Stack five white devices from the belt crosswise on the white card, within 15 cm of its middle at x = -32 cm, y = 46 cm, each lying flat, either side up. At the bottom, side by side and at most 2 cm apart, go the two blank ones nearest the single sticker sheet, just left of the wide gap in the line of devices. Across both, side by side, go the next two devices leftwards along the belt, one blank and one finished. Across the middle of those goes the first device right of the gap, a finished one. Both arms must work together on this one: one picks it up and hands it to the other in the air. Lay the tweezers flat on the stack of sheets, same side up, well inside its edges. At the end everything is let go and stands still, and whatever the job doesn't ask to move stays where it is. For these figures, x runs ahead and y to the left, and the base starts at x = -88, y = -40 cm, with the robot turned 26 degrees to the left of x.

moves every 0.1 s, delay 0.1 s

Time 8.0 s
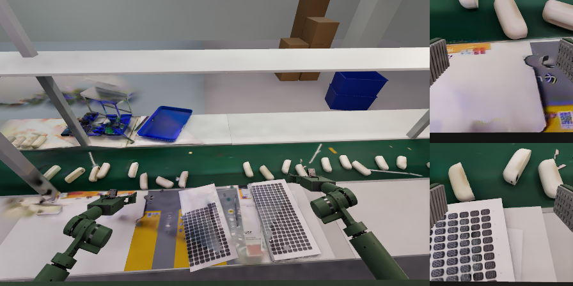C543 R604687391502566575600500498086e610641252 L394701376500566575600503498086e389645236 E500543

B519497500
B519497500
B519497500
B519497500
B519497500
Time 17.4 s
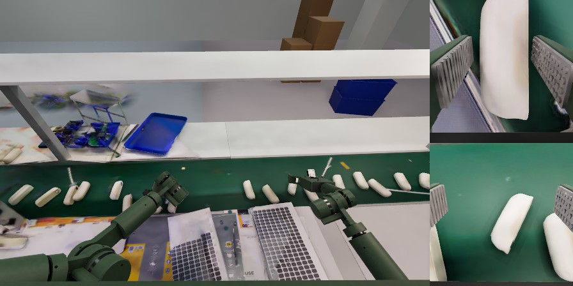C543 R603688392501566575600500498086e609641252 L419717365461590518544501590047e428621281 E500543

L500501500500500500482
L500501500500500500487
L500501500500500500487
L500501500500500500487
L500488500
L500474500
L495461496
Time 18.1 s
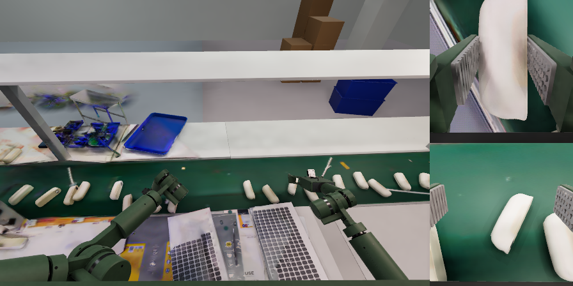C543 R603688392501566575600500498086e609641252 L418713366461590518544501590038e428622280 E500543

L490451493
L474465481500504499490e488525474
L459480471500509500490e474536464
L451495465500510501490
L451502466500509500490
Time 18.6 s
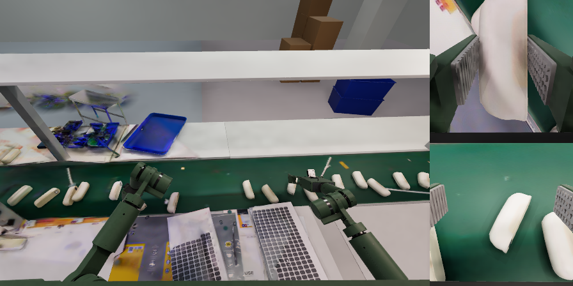C543 R603688392501566575600500498086e609641252 L405694357463590522552500585038e424632267 E500543

L450507465499509500490
L450505466500509500490
L451506465500509500490
L451506465500509500490
L449506464500509500490
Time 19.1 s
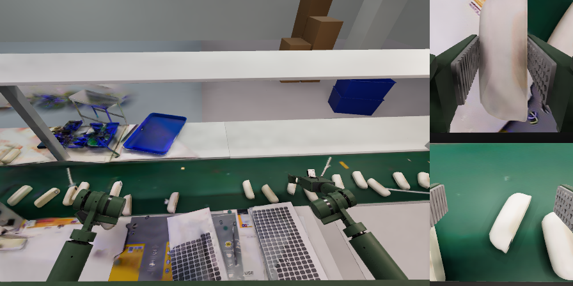C543 R603688392501566575600500498086e609641252 L378696338468590529567500574038e407643244 E500543

L449505465500508500490
L450507465499510501490
L450508465499513501490
L455515468500509500490
L457522470500504501490
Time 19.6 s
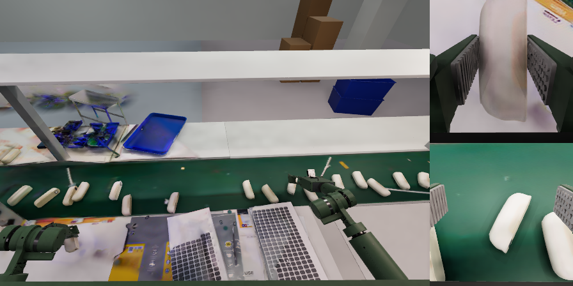C543 R603688392501566575600500499086e609641252 L351700320475590535580499560038e387643221 E500543

L475524481
L490524491
L498514497
L500503498
hold
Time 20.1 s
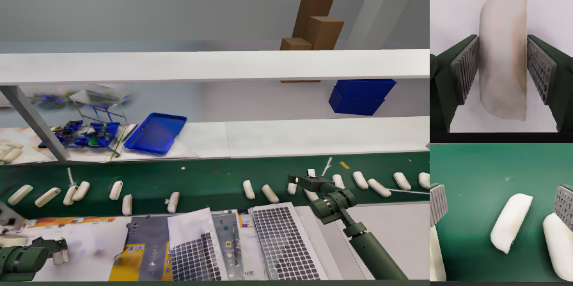C543 R603688392501566575600500499086e609641252 L342709314475590535582500558038e382640212 E500543

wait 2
L500508500
L500515500499501500490
L501514500
L500510501
L500505500500500500514
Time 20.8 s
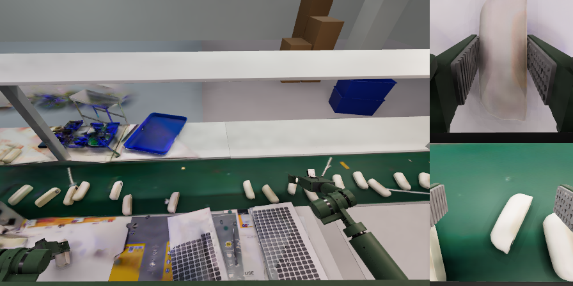C543 R603688392501566575600500499086e609641252 L342714313475590535582501557038e382640212 E500543

L500502500500500500513
L500501500500500500511
hold
hold
hold
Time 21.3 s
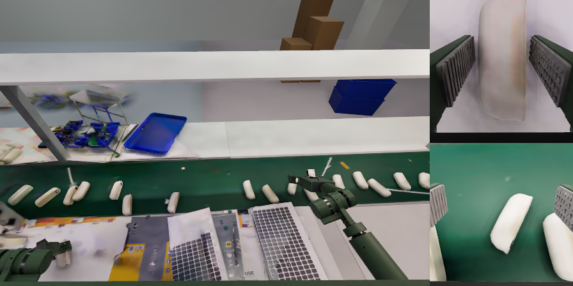C543 R603688392501566575600500499086e609641252 L342715314475590535582501557048e382640212 E500543

L500488500
L500475500
L510466507
L521459513
L536471522501505499500
L546485529501510499500
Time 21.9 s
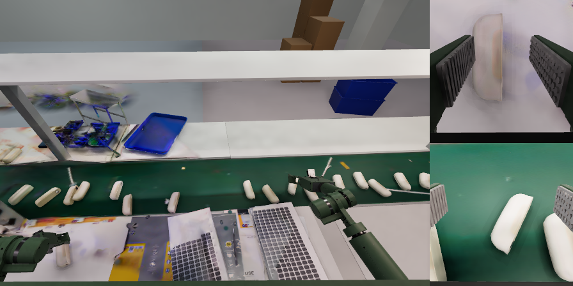C543 R603688392501566575600500499086e609641252 L349700317476591535583501556048e383641217 E500543

L550493530500511500500
L550497530501511500500
L551499529501510500505
L551500529500510500505
L550499530500509500506
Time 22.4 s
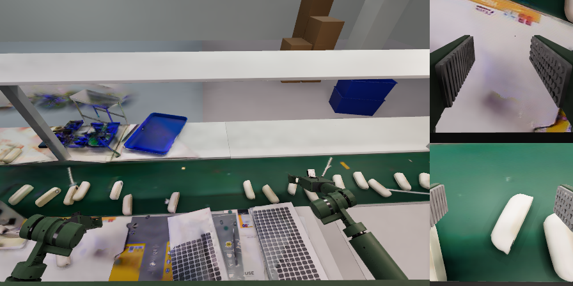C543 R603688392501566575600500499086e609641252 L376697333484590539593500538050e388644230 E500543

L550499530501509500500
L551499530501509500500
L550500529500509500500
L551500530500510500505
L550499529500509500500
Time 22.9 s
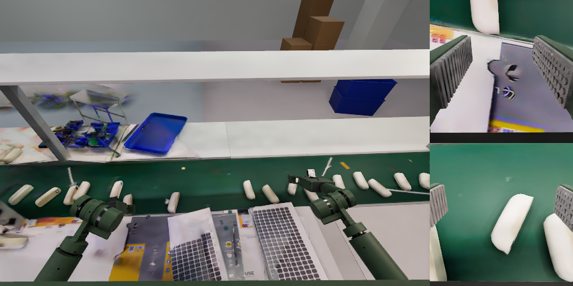C543 R603688392501566575600500499086e609641252 L404697349491590542598500521053e396644245 E500543

L552499530500509499505
L551499530501510499500
L551501530501514500505
L550503529500516500505e515489529
L546511526500509500500e521487526
